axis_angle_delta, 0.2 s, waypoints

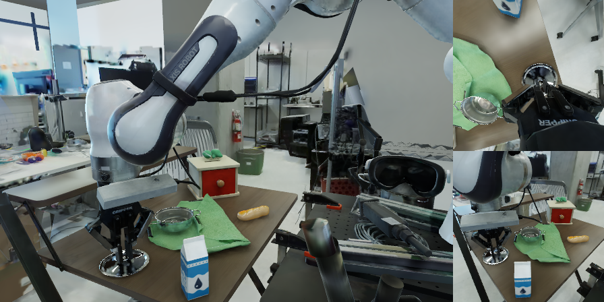R 621 313 21, -1 -1 -100, 34 94 -1, 17. Camera 165 683 356, 49 -85 -21, -87 -50 0

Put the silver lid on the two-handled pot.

position: 0.0 0.0 0.1; rotation: 0.77 -0.63 -0.04 0.1; gripper: 0.0
